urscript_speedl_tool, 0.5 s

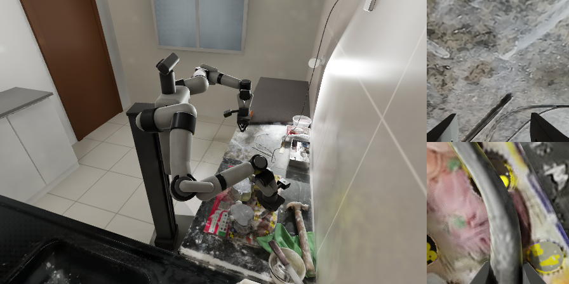R 236 771 626, 14 98 15, 65 3 -76, 17. L 165 657 1100, 0 100 0, 10 1 99, 42. Base. Camera 803, 0 56 83, 100 0 0

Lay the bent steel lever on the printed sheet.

speedl(in_tool([-0.001, 0.007, 0.025, -0.02, 0.01, 0.00]), a=5) # right
rq_move(158) # right
speedl(in_tool([0.000, 0.000, 0.000, 0.00, 0.00, 0.00]), a=5) # left
rq_move(135) # left
set_base([0.000, 0.000, 0.000])
